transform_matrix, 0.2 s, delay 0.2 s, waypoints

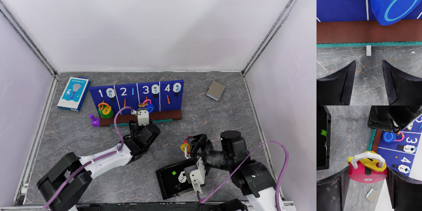R 229 -154 207, 30 75 -59, 62 32 72, 66. L 367 42 45, 81 8 -58, 8 -100 -2, 50. Camera 56 -23 877, 47 -2 -88, -2 -100 1
right matrix: -0.725 0.619 0.300 0.229 0.584 0.322 0.745 -0.154 0.365 0.716 -0.595 0.207; gripper: 0.066
left matrix: 0.578 0.080 0.812 0.367 0.032 -0.997 0.075 0.042 0.815 -0.018 -0.579 0.045; gripper: 0.050

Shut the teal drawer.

right matrix: -0.720 0.622 0.307 0.228 0.589 0.315 0.744 -0.154 0.366 0.717 -0.593 0.207; gripper: 0.025
left matrix: 0.570 0.075 0.818 0.327 0.035 -0.997 0.067 0.039 0.821 -0.010 -0.571 0.079; gripper: 0.060
